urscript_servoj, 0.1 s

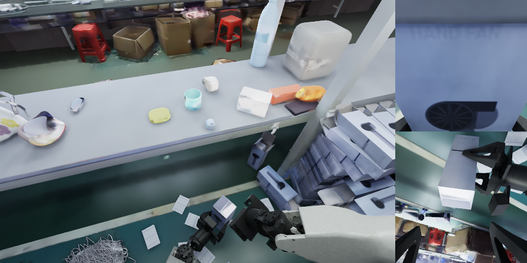R joints -48 -56 94 128 102 39 47, 377 -80 322, 45 24 -86, -70 69 -17, 75. L joints -16 5 -18 -78 -6 -19 24, 424 -35 133, 70 -69 -18, -71 -71 0, 67. Torso joints -68. Base. Head 0 49. Camera 158 60 990, 66 0 -75, 0 -100 0
servoj([-0.8439, -0.9761, 1.6483, 2.2257, 1.7781, 0.6758, 0.8138]) # right
rq_move(43) # right
servoj([-0.2796, 0.0786, -0.3208, -1.3582, -0.1040, -0.3354, 0.4104]) # left
rq_move(64) # left
set_torso([-0.068])
set_base([0.000, 0.000, 0.0000])
set_head([-0.0001, 0.8505])

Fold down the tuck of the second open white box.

servoj([-0.8468, -1.0021, 1.6512, 2.2445, 1.7888, 0.6742, 0.7988]) # right
rq_move(40) # right
servoj([-0.2699, 0.0668, -0.3232, -1.2978, -0.1142, -0.3727, 0.3890]) # left
rq_move(74) # left
set_base([0.000, 0.000, 0.0004])
